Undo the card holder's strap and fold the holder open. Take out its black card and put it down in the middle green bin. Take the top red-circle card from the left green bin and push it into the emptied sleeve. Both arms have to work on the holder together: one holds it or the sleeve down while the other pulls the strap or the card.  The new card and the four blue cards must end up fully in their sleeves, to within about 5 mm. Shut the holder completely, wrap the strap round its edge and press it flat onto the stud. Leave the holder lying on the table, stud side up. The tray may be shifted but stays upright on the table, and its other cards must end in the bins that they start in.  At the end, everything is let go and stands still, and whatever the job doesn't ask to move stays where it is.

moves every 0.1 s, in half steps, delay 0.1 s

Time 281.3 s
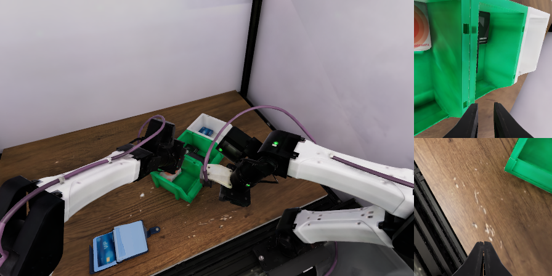C546 R509643328460592503510501600000 L476645372534567566529425560012

L430480476514504497500
L451484487512504497500
L450486485512506499500
L447490481511506500500
L431500468506508501500
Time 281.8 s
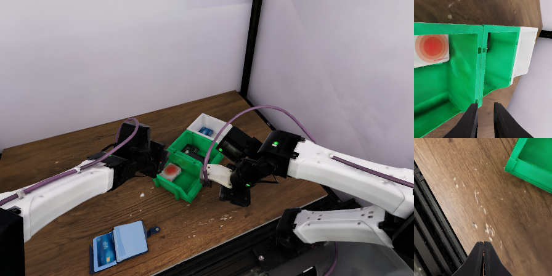C546 R509643328460592503510501600000 L464642365536565567528424559012

L445496480508506501500
L445494480508506501500
L447502472505508502500
L434512460501508503500
L444510473501506503500
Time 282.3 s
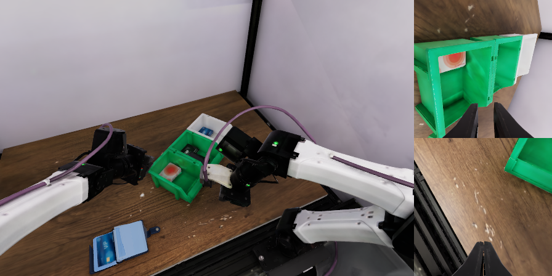C546 R509643328460592503510501600000 L451640358536565567529424558012

L447504472504506502500
L447508466501510503500
L432516455498508504500
L444514469499506502500
R488502512505492498514 L452514464501508503500
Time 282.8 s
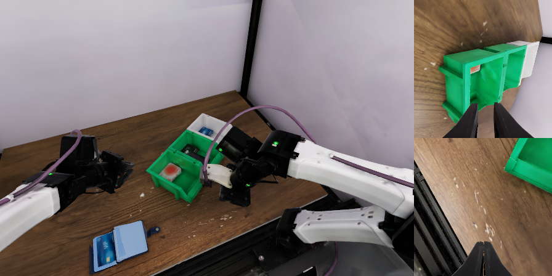C546 R509643328460592503510501600000 L438638351536564568528424558012

R475504526509482495508 L454522456498512504500
R465504535513476495507 L445526450497510503500
R452498549519466497504 L443526440499512502500
R442492558526460500507 L455530432503518499500
R450484550524466504505 L474532445501518498500
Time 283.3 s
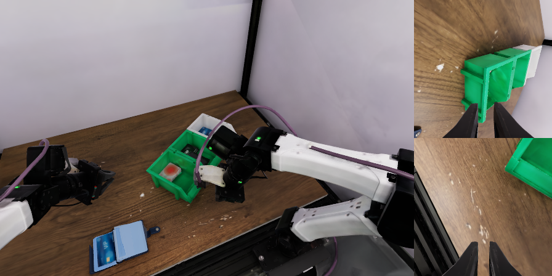C546 R506647333467594500497499600014 L427639341537565567530424558012

R445486555527462503507 L486534446508528491500
R445490557528458501507 L496532450515538485500
R438492567529454499512 L500540439520546480500
R434494571529450498508 L508532438527550477500
R434494571531448498512 L523526433533554475500
